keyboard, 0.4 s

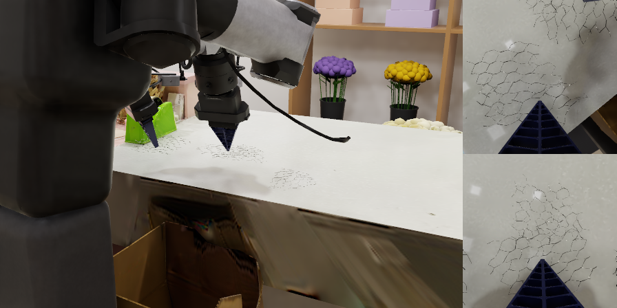R -7 356 1204, 14 91 39, 94 0 -34, 0. L -173 349 1207, 38 91 15, 39 -1 -92, 0. Camera 400, 0 30 95, 100 0 0

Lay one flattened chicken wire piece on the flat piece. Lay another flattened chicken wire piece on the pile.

R> d23 f5 w53 x1
